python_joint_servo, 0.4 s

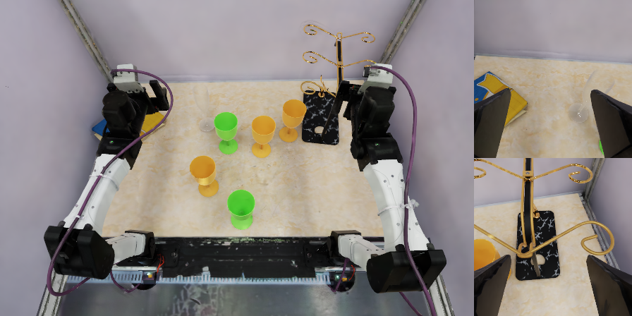R joints 2 63 65 -14 15 1, 374 -334 331, 95 -22 -21, -22 -98 3, 81. L joints -6 69 60 5 -5 -5, 418 272 328, 100 -2 -7, -1 -100 9, 87. Camera -162 -15 954, 48 3 -87, 1 -100 -3
right.servo_j([0.038, 1.105, 1.140, -0.249, 0.264, 0.022])
right.gripper.move(0.081)
left.servo_j([-0.104, 1.199, 1.052, 0.079, -0.087, -0.095])
left.gripper.move(0.087)

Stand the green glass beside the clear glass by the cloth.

right.servo_j([0.021, 1.387, 1.505, -0.490, 0.201, 0.054])
right.gripper.move(0.065)
left.servo_j([-0.244, 1.253, 1.097, -0.083, -0.109, -0.044])
